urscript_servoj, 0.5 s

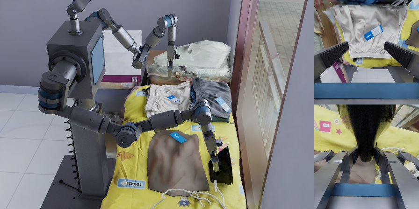R joints 165 -83 -109 -36 24 94 -7, 676 -271 113, 24 7 -97, 24 -97 -1, 35. L joints -124 -80 109 -115 -32 142 -38, 410 403 186, -2 -1 -100, 2 -100 1, 93. Camera 548 -1557 1318, -9 82 -56, 99 11 0
servoj([2.8722, -1.4526, -1.9063, -0.6235, 0.4103, 1.6373, -0.1274]) # right
rq_move(160) # right
servoj([-2.1620, -1.3973, 1.8945, -2.0139, -0.5649, 2.4799, -0.6614]) # left
rq_move(2) # left

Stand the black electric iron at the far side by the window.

servoj([2.8359, -1.4785, -1.8162, -0.6080, 0.3178, 1.6050, -0.1615]) # right
rq_move(255) # right
